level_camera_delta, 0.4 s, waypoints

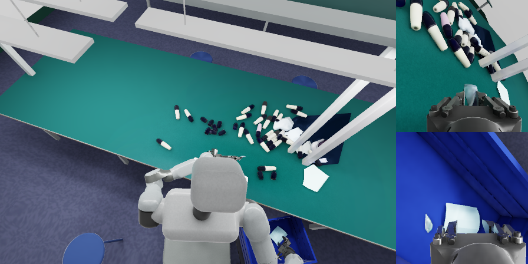R 619 1611 21, 17 90 40, 59 -41 69, 50. L 324 1330 540, 88 41 25, 47 -80 -37, 23. Camera 1454, 1 87 49, 100 -1 0

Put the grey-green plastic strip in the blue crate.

R505332527482486526501 L500500500500500500477
